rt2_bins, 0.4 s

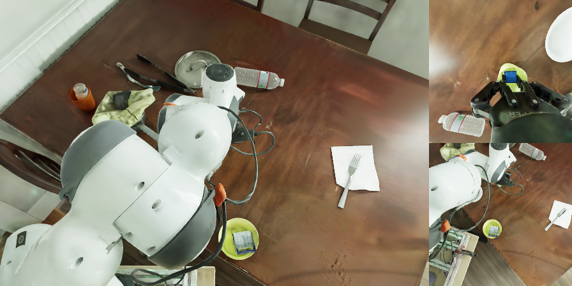R 318 487 72, 0 0 -100, -99 -16 0, 32. Camera 317 -4 1011, -1 45 -89, 100 1 -1

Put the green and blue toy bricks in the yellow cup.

0 128 128 128 128 128 128 120
